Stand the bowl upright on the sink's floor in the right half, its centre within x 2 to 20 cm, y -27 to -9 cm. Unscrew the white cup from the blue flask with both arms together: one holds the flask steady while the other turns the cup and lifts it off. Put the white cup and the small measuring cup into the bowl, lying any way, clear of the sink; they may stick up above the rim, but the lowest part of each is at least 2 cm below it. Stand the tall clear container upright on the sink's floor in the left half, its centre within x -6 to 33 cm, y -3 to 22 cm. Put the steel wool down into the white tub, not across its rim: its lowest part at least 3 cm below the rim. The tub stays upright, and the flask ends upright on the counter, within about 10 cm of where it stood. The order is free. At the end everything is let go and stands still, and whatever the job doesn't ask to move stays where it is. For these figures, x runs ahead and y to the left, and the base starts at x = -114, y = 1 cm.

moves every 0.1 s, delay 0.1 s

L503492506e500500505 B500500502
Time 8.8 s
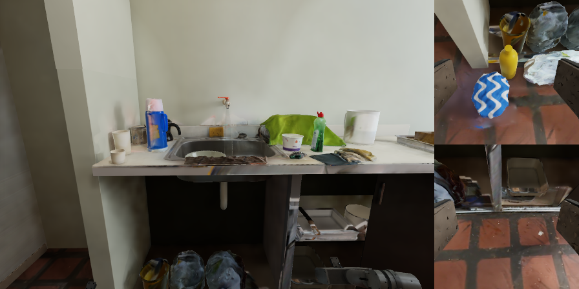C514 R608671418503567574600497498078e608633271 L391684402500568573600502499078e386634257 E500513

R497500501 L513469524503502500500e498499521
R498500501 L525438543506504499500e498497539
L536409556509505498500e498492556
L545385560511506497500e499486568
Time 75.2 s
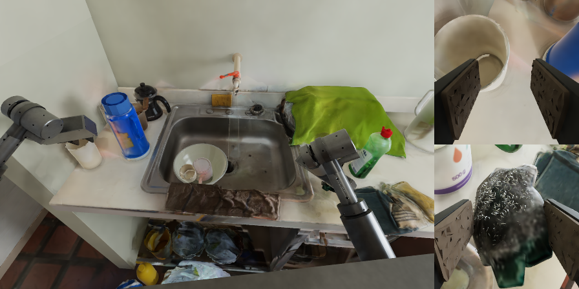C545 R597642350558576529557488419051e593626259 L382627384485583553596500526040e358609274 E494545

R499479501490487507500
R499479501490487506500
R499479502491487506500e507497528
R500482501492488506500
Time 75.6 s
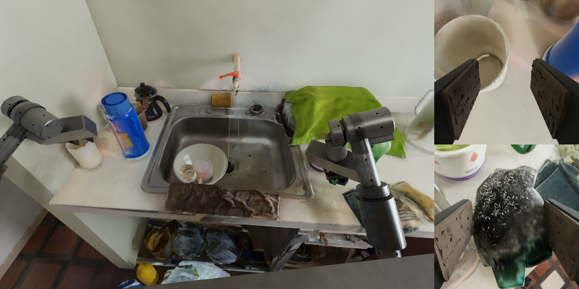C545 R597634350544586527574482435051e595626267 L382627384485583553596500526040e358609274 E494545

R500484501493490505500
R500489501495494503500
R500492501497496502500
R500496501
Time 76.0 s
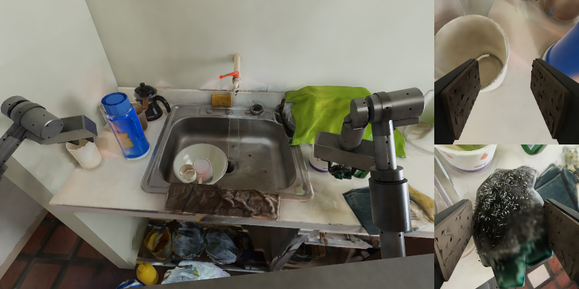C545 R597628350536591523583481447051e597625276 L382627384485583553596500526040e358609274 E494545

hold
hold
hold
R501495508495494502490
R503490516491488505490
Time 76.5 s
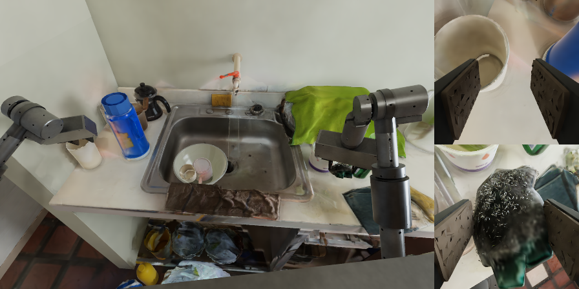C545 R597627351534592522585481450051e597624279 L382627384485583553596500526040e358609274 E494545

R505488520490487506490
R505488520490487506490
R505490521490487506490
R505492521490487506490
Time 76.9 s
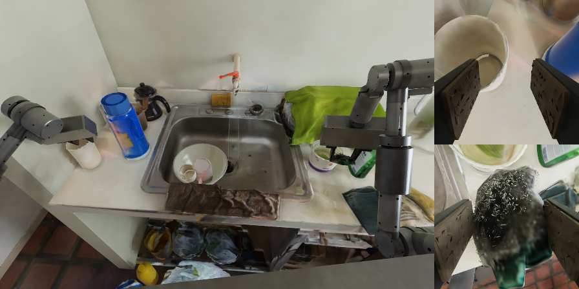C545 R599623359521597513594483471051e600619294 L382627384485583553596500526040e358609274 E494545

R506493523490487506490
R506496526490487506490
R507499527490487506490
R507500528490487506490
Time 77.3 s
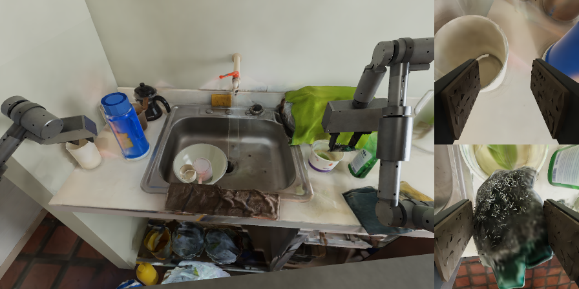C545 R602622369511599501599489494051e604612307 L382627384485583553596500526040e358609274 E494545

R506504526491488505490
R506507523492490505490
R505514516494493504490
R503520511496495502490
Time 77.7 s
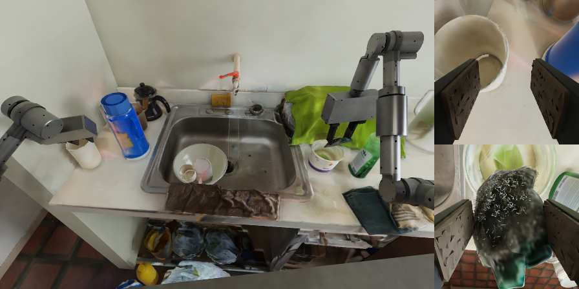C545 R605625380503599488599499512051e607605316 L382627384485583553596500526040e358609274 E494545

R501525505498497501490
R500527501
R500523499
R500518500
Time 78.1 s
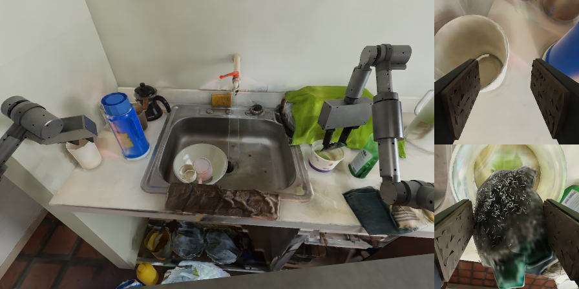C545 R605635382502599487599500515051e607606315 L382627384485583553596500526040e358609274 E494545

R500513500
R500508499
R500503500500500500522
R500500500500500500522
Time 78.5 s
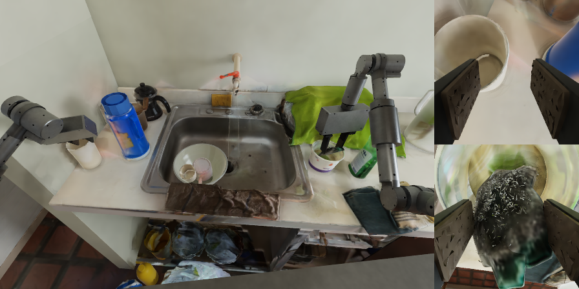C545 R605639381502599487599500515058e607608313 L382627384485583553596500526040e358609274 E494545

R500499500500500500507
hold
hold
hold
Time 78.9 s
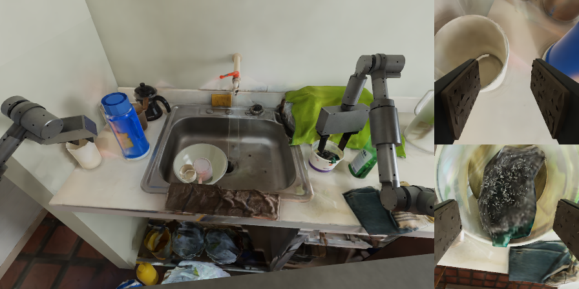C545 R605639382502599487599500515072e607607314 L382627384485583553596500526040e358609274 E494545

R497478499
R493455499
R491455501500500500478
R491463500500500500478
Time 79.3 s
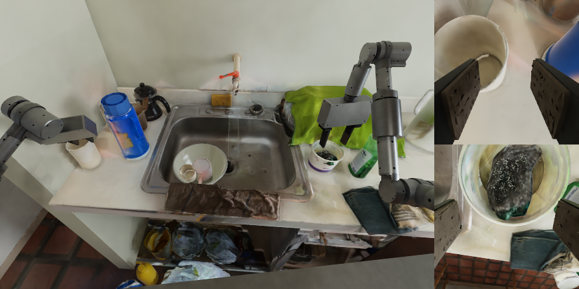C545 R603629381502599486599501515064e607604317 L382627384485583553596500526040e358609274 E494545

R492475499500500500493
R493484499
R496492500
R499498501
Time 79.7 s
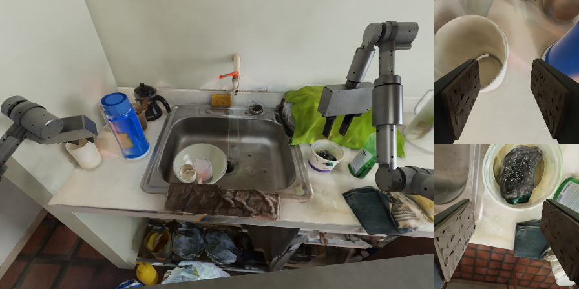C545 R599619381501599486599501516051e605600321 L382627384485583553596500526040e358609274 E494545

hold
hold
R498502501e499501499
R489510506502502500500e495504496
R475521511504504500500e489507493
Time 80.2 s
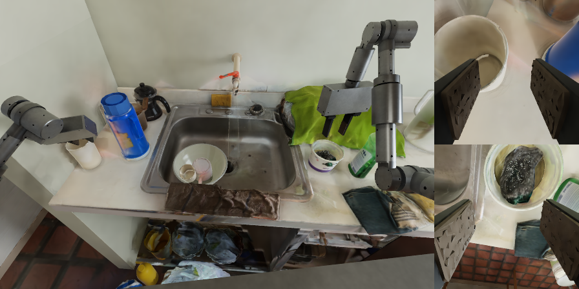C545 R599619381502599487599500514050e604601321 L382627384485583553596500526040e358609274 E494545

R462530514505505501500e484510490
R450537515506507502500e481512487
R438542513506508504500e478513484
R428543509506509506500e476513482
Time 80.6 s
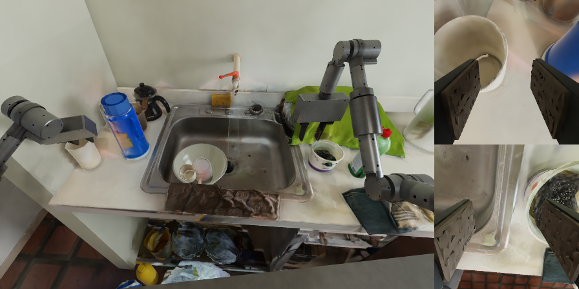C545 R581633389499600496600501504050e597605317 L382627384485583553596500526040e358609274 E494545

R421543504506511508500e475512480
R417540499505511510500e475511479
R416536493503511511500e475509480
R419531489502511511500e477508481
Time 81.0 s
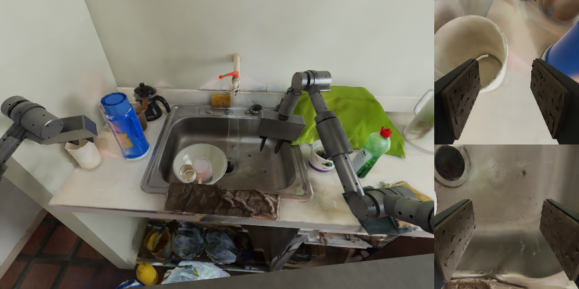C545 R547651391486599506598514486050e587610309 L382627384485583553596500526040e358609274 E494545

R427525485501510511500e480506482
R439518485499508509500e484504485
R454512487499506507500e487502490
R473506492500504504500e493502493
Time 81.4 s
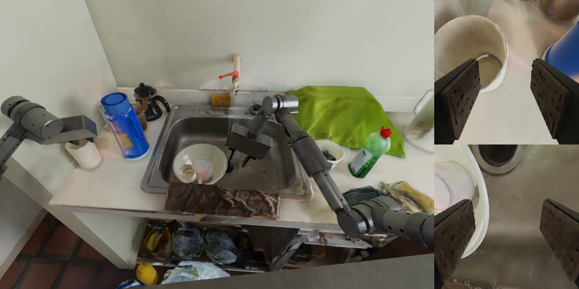C545 R515663384472596509591529471050e579613301 L382627384485583553596500526040e358609274 E494545

R490502496e498500497
hold
hold
hold
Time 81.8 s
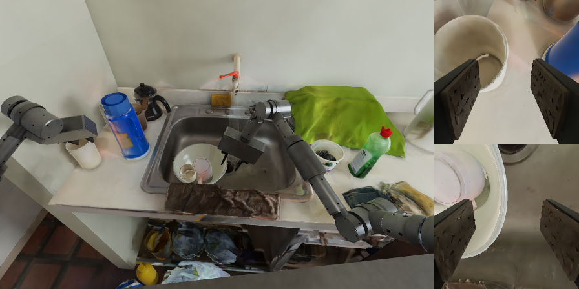C545 R512663383471595509591530471050e577614300 L382627384485583553596500526040e358609274 E494545

hold
R495512503500500500483
R489525505500500500483
R489524504500500500492
R491520503
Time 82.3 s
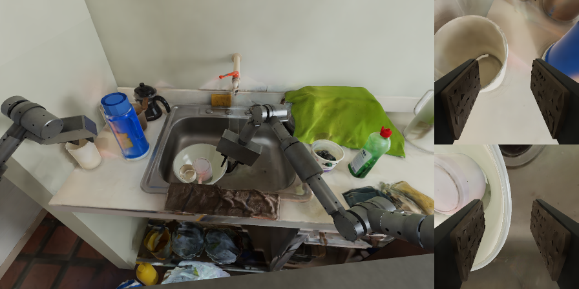C545 R510670385471595509590531470034e577613301 L382627384485583553596500526040e358609274 E494545

R494515502
R496511501
R497507501
R498504500
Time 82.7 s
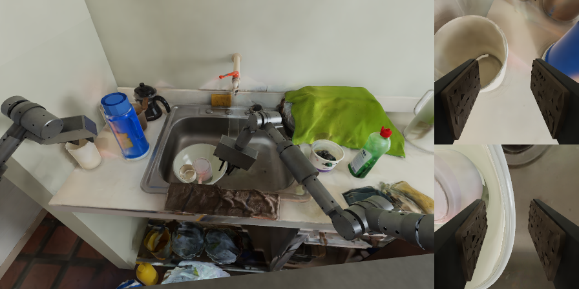C545 R508676386471595509590531469031e575613301 L382627384485583553596500526040e358609274 E494545

R499502500500499500469
R500500500500499500469
R500499500500500500489
R500500500500500500495
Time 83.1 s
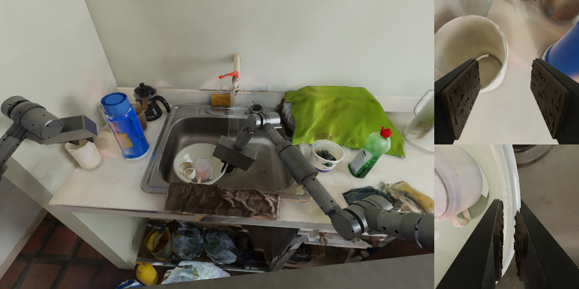C545 R507676386470595509590531471006e575612301 L382627384485583553596500526040e358609274 E494545

R500500500500500500495
R500499500500500500495
R501491500
R502483501
R502486501
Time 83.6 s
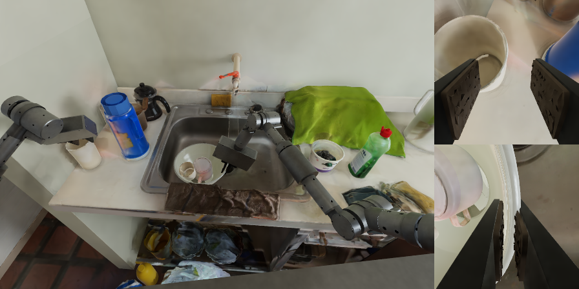C545 R508675386471595509591530471006e575612301 L382627384485583553596500526040e358609274 E494545

R501489501
R501492500
R501494501
R500497501
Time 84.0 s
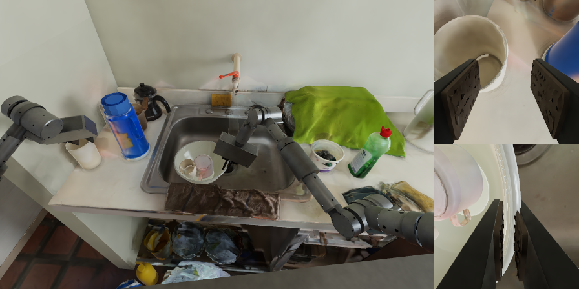C545 R508671386472595509591530471006e575612302 L382627384485583553596500526040e358609274 E494545

hold
hold
hold
R515499501500506501495
R530499503501511501495
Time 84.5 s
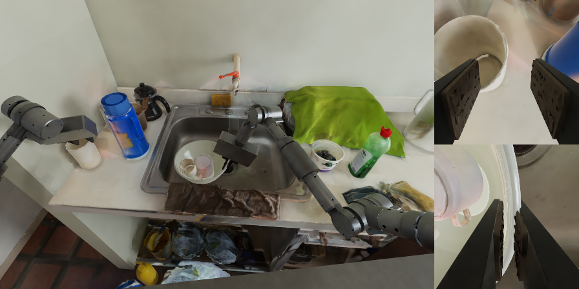C545 R509670386471595510590530470006e576612301 L382627384485583553596500526040e358609274 E494545

R523500502501508500495
R523501501500508500495
R531500503501511500495
R523501502501509500495
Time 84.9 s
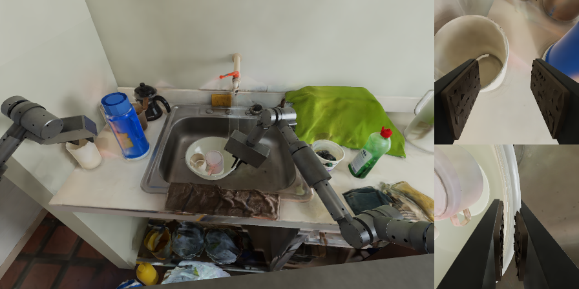C545 R520669387472595515585531457006e580616297 L382627384485583553596500526040e358609274 E494545

R525502502500509500495
R532502503500511500495
R525501502500509500495
R525501502500509500495
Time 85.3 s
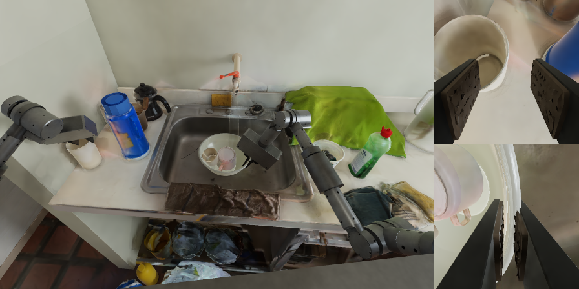C545 R532670388475595519577532445006e585619292 L382627384485583553596500526040e358609274 E494545

R532501503500511500495
R525501502500509500495
R522503502500508500495
R526505502500509500495
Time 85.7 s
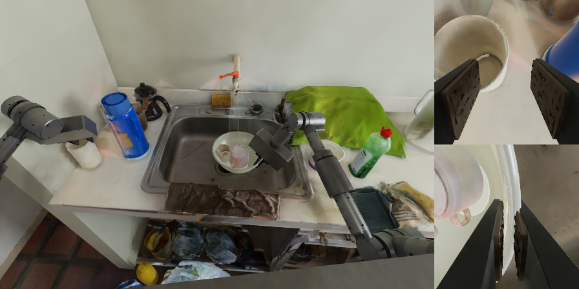C545 R543670390478595523569532434006e588620289 L382627384485583553596500526040e358609274 E494545

R521508501500507500495
R514510501500505500495
R507509501
R502509500
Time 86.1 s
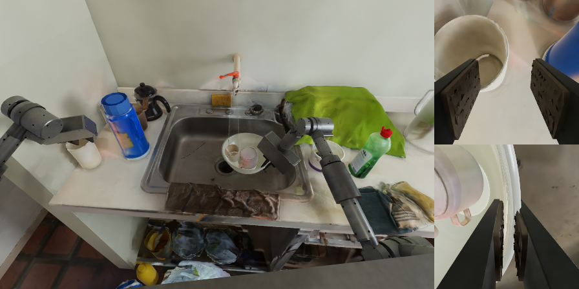C545 R551675390481595525562531428006e590622286 L382627384485583553596500526040e358609274 E494545

R500506500
R500504500
R500502500500500500529
R500500500500500500529
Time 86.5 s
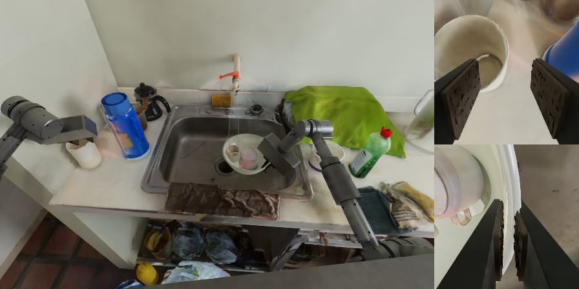C545 R551676390481595525561532428012e590622285 L382627384485583553596500526040e358609274 E494545

R500500500500500500514
hold
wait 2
R502487497500500500506
R504474494500500500506
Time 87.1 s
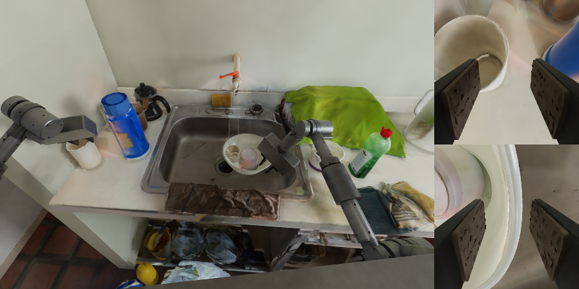C545 R551676390481595525561532428036e590622285 L382627384485583553596500526040e358609274 E494545

R505468491500500500509
R505464489500500500507
R504462485500500500509
R504460484500500500508
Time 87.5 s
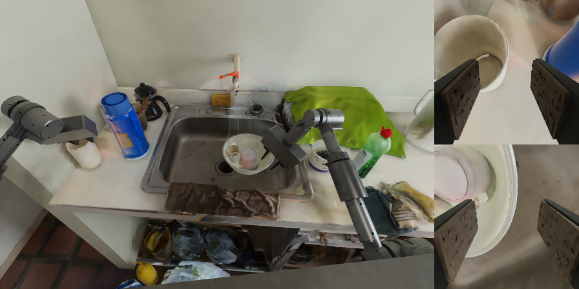C545 R553661386480595525562532428049e591622285 L382627384485583553596500526040e358609274 E494545

R504458482500500500511
R504457481500500500509
R504456482500500500510
R504457482501500500508
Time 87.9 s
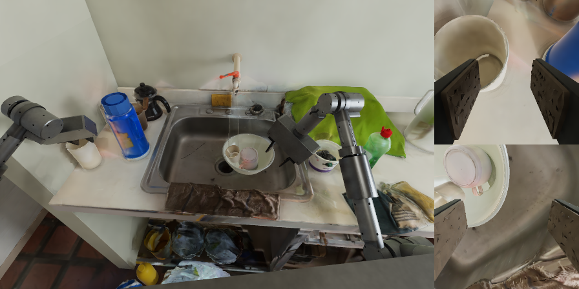C545 R554643377480595525562532428066e591622286 L382627384485583553596500526040e358609274 E494545

R503464485501500500508
R502470488500500500507
R501479492
R501487495
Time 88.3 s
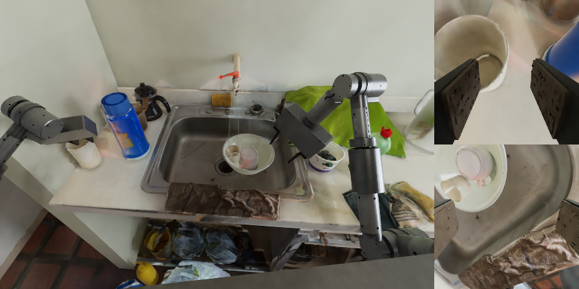C545 R556629371480595525562532428077e590620290 L382627384485583553596500526040e358609274 E494545

R501493497
R500498499
hold
hold
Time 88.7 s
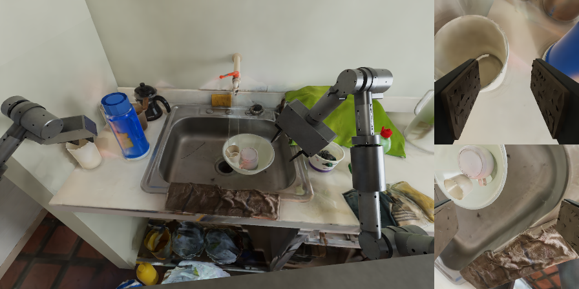C545 R556626370480595525562532428077e590620291 L382627384485583553596500526040e358609274 E494545

L498510508500500500494
L495520516500500500494
L495519515
L497516512
L497513508
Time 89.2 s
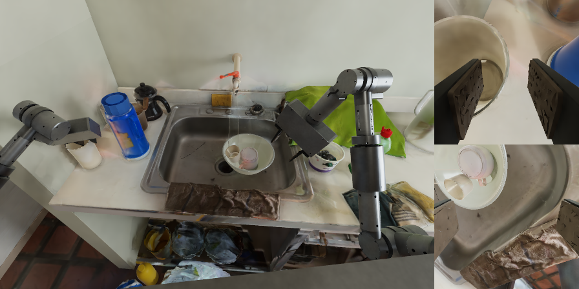C545 R556626370480595525562532428077e590620291 L381633390486583554597500526035e358609274 E494545

L498509506
L499505504
L499503502
L500501501500500500465
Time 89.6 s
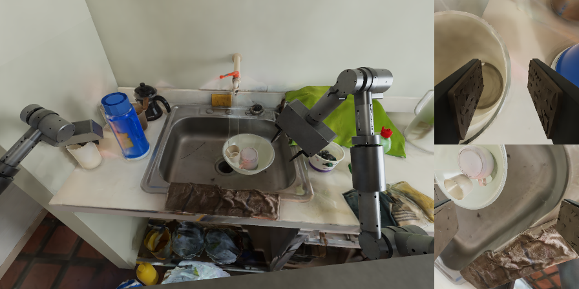C545 R556626370480595525562532428077e590620291 L380637392486583554597500526035e359609274 E494545

L500500501500500500465
L500500500500500500485
L500500500500500500494
L500500500500500500494
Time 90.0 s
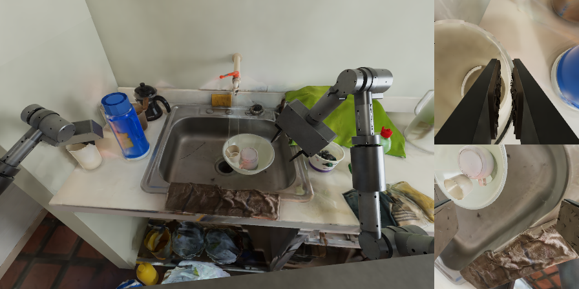C545 R556626370480595525562532428077e590620291 L380637392485583554597500526007e359609274 E494545

L500500500500500500494
L501488497
L502476493
L502477494
L501482496
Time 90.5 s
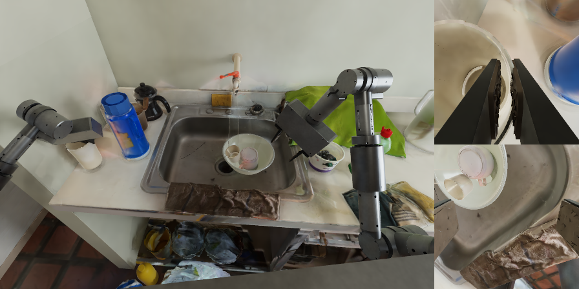C545 R556626370480595525562532428077e590620291 L382632390486584553597500526007e359609275 E494545

L500488497
L500492498
L500496499
hold
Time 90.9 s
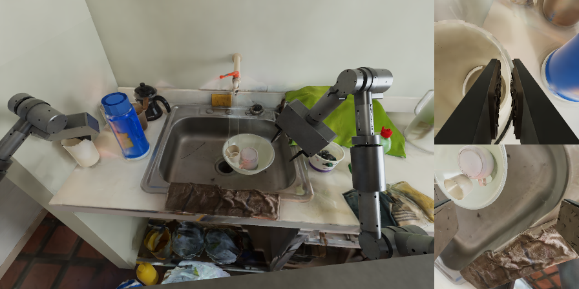C545 R556626370480595525562532428077e590620291 L382628389486583553597500526007e358608277 E494545

hold
hold
hold
hold
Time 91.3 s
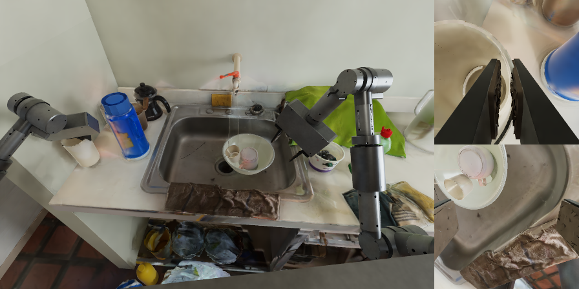C545 R556626370480595525562532428077e590620291 L382628389486584553597500526007e359608277 E494545

hold
L513499493
L526499485
L530500483
L519500490
L519500490
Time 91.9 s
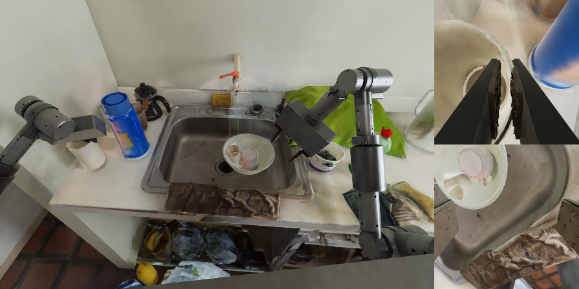C545 R556626370480595525562532428077e590620291 L391627384486583554597500526007e362610276 E494545

L528499485
L531499484
L519500490
L520500493
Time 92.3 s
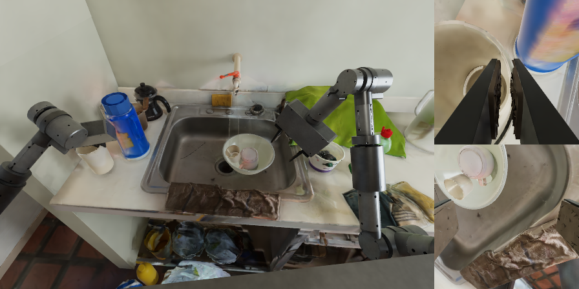C545 R556626370480595525562532428077e590620291 L401627378486583553597500526007e367612276 E494545

L529500490
L533500489
L521499494
L521499496
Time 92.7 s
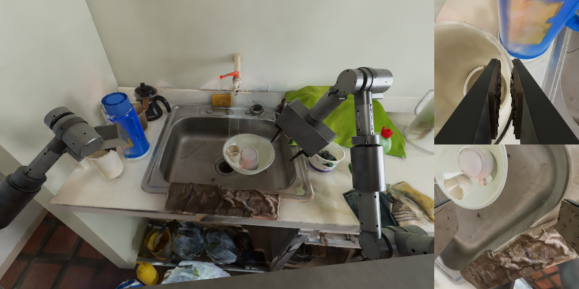C545 R556626370480595525562532428077e590620291 L413627374486584553597500525007e373614278 E494545

L530499495
L535499495
L522500497
L522500499
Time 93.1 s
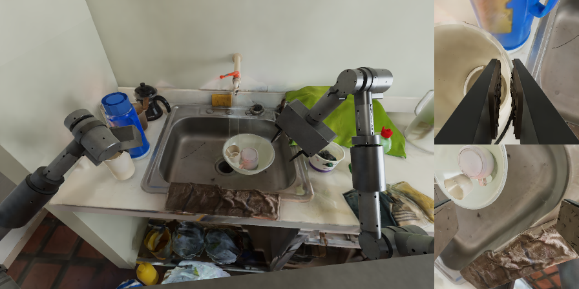C545 R556626370480595525562532428077e590620291 L424626372486583553597500526007e379614281 E494545

L531500499
L535499500
L522499500
L521500503
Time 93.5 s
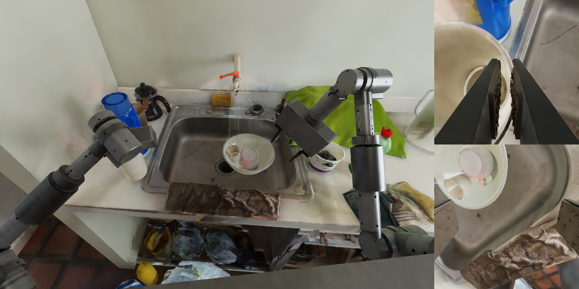C545 R556626370480595525562532428077e590620291 L435627372486583553597500526007e387614284 E494545

L530502506
L534501508
L534501511
L532502514
